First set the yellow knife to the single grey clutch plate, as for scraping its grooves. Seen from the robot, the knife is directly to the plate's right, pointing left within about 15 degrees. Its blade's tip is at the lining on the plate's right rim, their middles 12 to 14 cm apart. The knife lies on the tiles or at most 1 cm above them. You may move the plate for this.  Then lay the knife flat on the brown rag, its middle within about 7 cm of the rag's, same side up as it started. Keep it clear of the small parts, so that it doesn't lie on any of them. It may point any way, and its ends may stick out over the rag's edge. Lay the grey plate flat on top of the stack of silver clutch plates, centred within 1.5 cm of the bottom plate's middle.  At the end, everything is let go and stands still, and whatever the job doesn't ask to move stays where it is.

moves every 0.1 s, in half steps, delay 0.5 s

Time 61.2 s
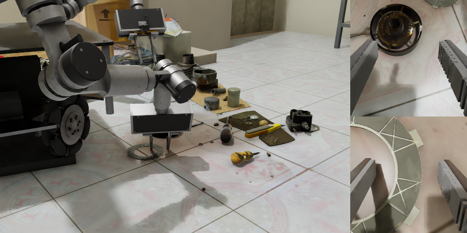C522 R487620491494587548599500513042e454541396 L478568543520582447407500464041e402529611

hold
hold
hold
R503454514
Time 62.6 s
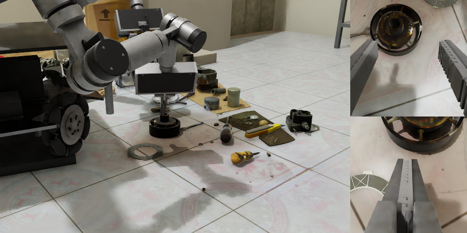C522 R490595505492587548599501515000e464541407 L478568543520582447407500464041e402529611

R505486526500498500500
R505484526
R505484526500496500500
R505486526
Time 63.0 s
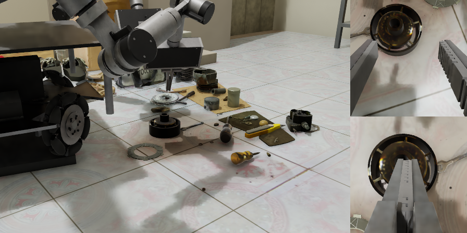C522 R494584521490587548598501518000e473539424 L478568543520582447407500464041e402529611

R504486524
R505490526502496499500
R506494528500492500500
R506496528500492500500
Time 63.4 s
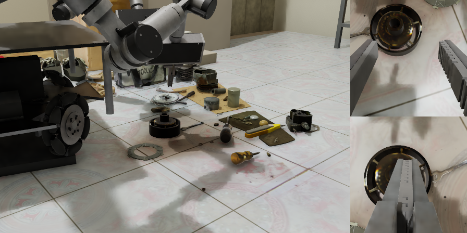C522 R495581526490587548598501520000e475537428 L478568543520582447407500464041e402529611

R505496526500494500500
R504496522500496500500
R504496522502494499500
R503496520
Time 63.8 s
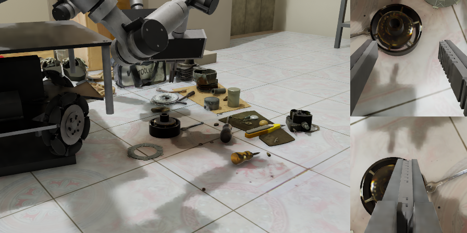C522 R496579530488588547597501523000e478535434 L478568543520582447407500464041e402529611

R504496518500496500500
R503498516
R503498514500496500500
R502498512
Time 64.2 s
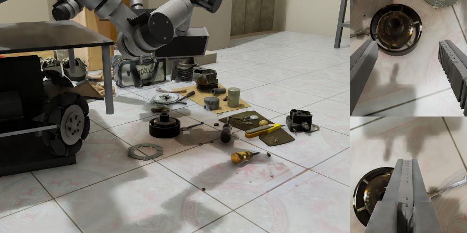C522 R497579535486588546596501527000e480533439 L478568543520582447407500464041e402529611

R501498510
R501498508500498500500
R501498510
R501498510500498500500
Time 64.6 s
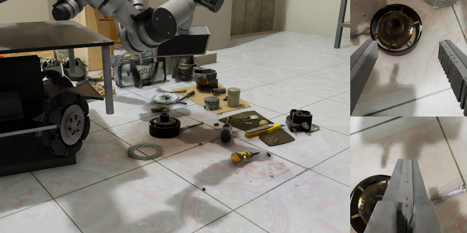C522 R498579539485588546595501530000e481531442 L478568543520582447407500464041e402529611

R501500508
R503500508500498500500
R503498508
R503498508502498499500
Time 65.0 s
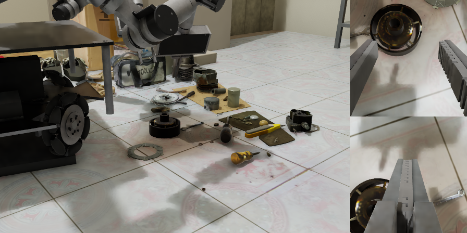C522 R498578541484588545595501531000e482530444 L478568543520582447407500464041e402529611

R501500508502496499500
R501500508
R501498508
R501498508500498500500
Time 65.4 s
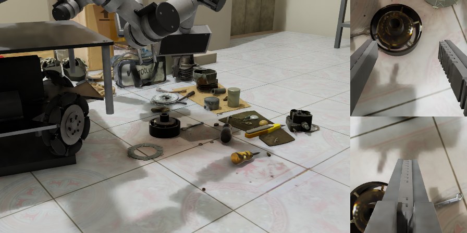C522 R498578542484588545595501532000e483529446 L478568543520582447407500464041e402529611

R501500508
R503500508500498500500
R501500504
hold
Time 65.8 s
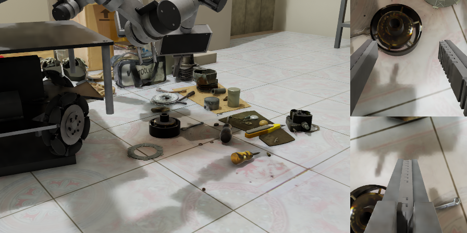C522 R499578544483587545594501534000e483528447 L478568543520582447407500464041e402529611

hold
hold
hold
R499506490500500500540
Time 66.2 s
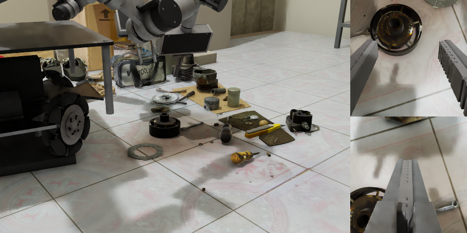C522 R499579545482588545594501535000e483527449 L478568543520582447407500464041e402529611

R496512482500502500540
R494516479500504500532
R496516476500504500519
R496516476500502500505
R496516476500502500500
R496516476500504500500
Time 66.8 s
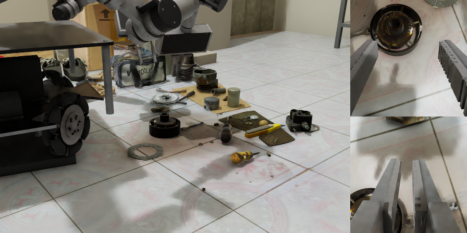C522 R498579545482587545593501536015e483527448 L478568543520582447407500464041e402529611

R496516476
R496516478500504500500
R496516478
R496516476
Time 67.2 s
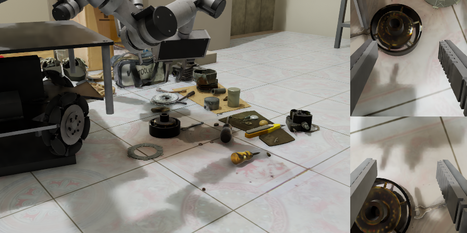C522 R497582540483587546594501534040e481531443 L478568543520582447407500464041e402529611

R496516476500504500500
R496516476
R496516476498504501500
R496516476
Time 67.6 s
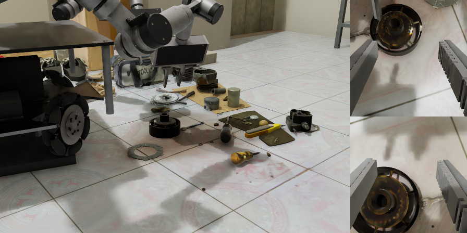C522 R496586535484587546595500532040e479534438 L478568543520582447407500464041e402529611

R496516478500502500500
R496516478501504502500
R496516476
R496516476500502500500
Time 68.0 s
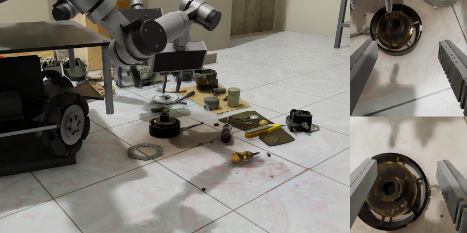C522 R495589530485587546595501530040e476536433 L478568543520582447407500464041e402529611

R496516476499504498500
R496516476
R494516477500502500500
R496516476500504500500
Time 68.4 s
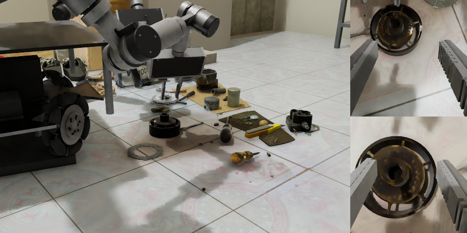C522 R494592525486588546596501527040e474538428 L478568543520582447407500464041e402529611

R496516478
R496516478500504500500
R496516476
R496516476
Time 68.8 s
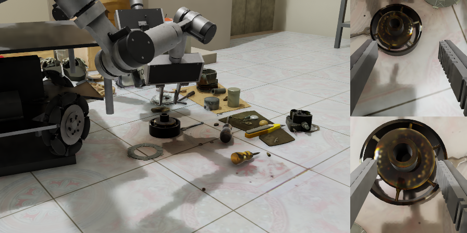C522 R493596520487588547597501526040e471540423 L478568543520582447407500464041e402529611

R496516476500504500500
R496516476
R496516476
R496516476500504500500
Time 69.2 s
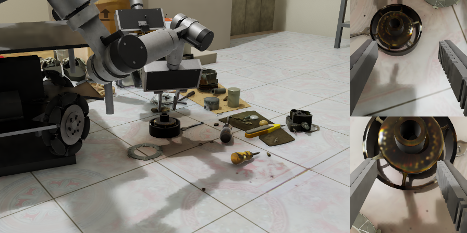C522 R492599515488588547597500523040e468541418 L478568543520582447407500464041e402529611

R494516477
R494516477
R496516478500504500500
R496516476
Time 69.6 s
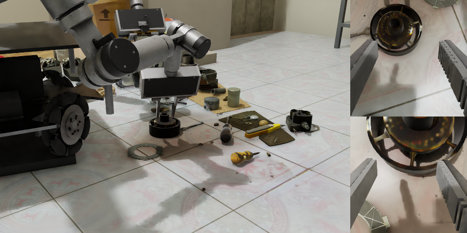C522 R491602510489588547598500521040e465541413 L478568543520582447407500464041e402529611

R496516476
R496516476500504500500
R496514478
R495512480
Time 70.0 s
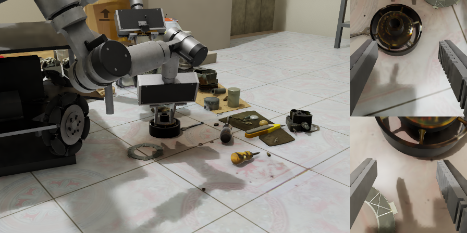C522 R490606506490588547598500519040e462542408 L478568543520582447407500464041e402529611

R497510484500502500500
R497510486
R499508490
R499506490500502500500
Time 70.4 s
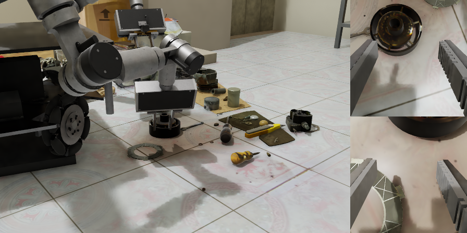C522 R489609500492588548599500517040e459542403 L478568543520582447407500464041e402529611

R499506490
R498508488
R497506491
R497506492500502500500
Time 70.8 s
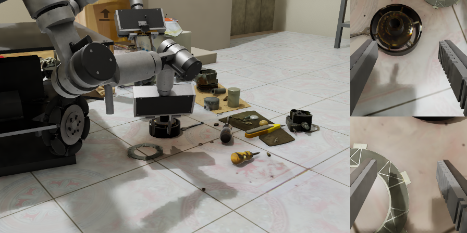C522 R488611498492588548599500516040e457542401 L478568543520582447407500464041e402529611

R499506492
R499504492
R500504494
R500504494
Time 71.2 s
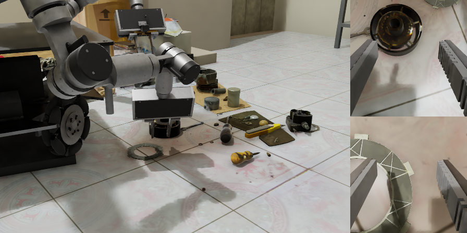C522 R488612496493588548599500515040e456541399 L478568543520582447407500464041e402529611

R498504494
R498504494500502500500
R500504494
R500504494
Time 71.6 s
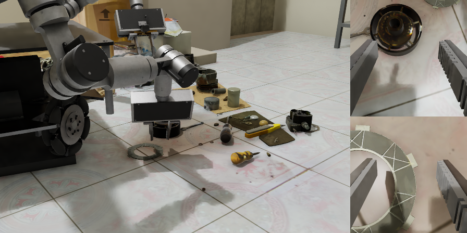C522 R488613494493588548599500514040e455541398 L478568543520582447407500464041e402529611

R500504494
R498504494
R498504494
R499502496500502500500
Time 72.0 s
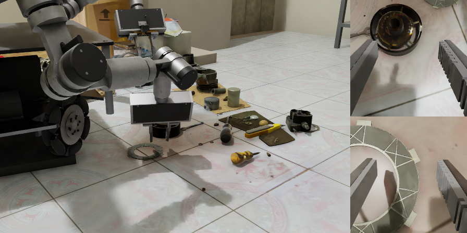C522 R487614493493587548599500514040e454541397 L478568543520582447407500464041e402529611

hold
hold
hold
hold
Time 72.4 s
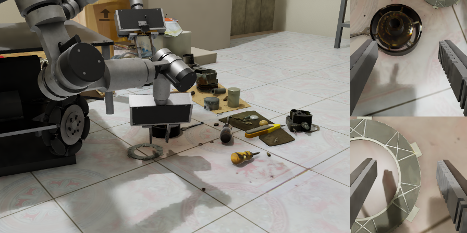C522 R487615492493587548599500514040e453541396 L478568543520582447407500464041e402529611

R502504499
R502506499
R503506501
R503506501
R500508500
R502508499
